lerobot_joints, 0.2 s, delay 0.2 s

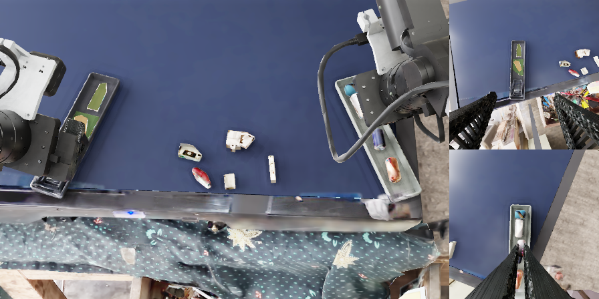R joints 19 124 119 -58 0 1, 498 -141 169, 42 14 -90, 30 -95 -1, 10. L joints -2 94 90 -54 10 14, 414 272 234, 51 -19 -84, -33 -94 1, 93. Camera -15 21 940, 50 5 -87, 1 -100 -5
{"right_j1.pos": 18.6, "right_j2.pos": 124.1, "right_j3.pos": 118.9, "right_j4.pos": -58.1, "right_j5.pos": 0.3, "right_j6.pos": 0.7, "right_grip.pos": 11, "left_j1.pos": -1.7, "left_j2.pos": 94.1, "left_j3.pos": 90.5, "left_j4.pos": -54.3, "left_j5.pos": 9.7, "left_j6.pos": 14.2, "left_grip.pos": 99}

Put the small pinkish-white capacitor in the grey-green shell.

{"right_j1.pos": 18.3, "right_j2.pos": 123.3, "right_j3.pos": 114.0, "right_j4.pos": -54.0, "right_j5.pos": 0.3, "right_j6.pos": 0.5, "right_grip.pos": 6, "left_j1.pos": -1.7, "left_j2.pos": 94.1, "left_j3.pos": 90.5, "left_j4.pos": -54.3, "left_j5.pos": 9.7, "left_j6.pos": 14.2, "left_grip.pos": 100}
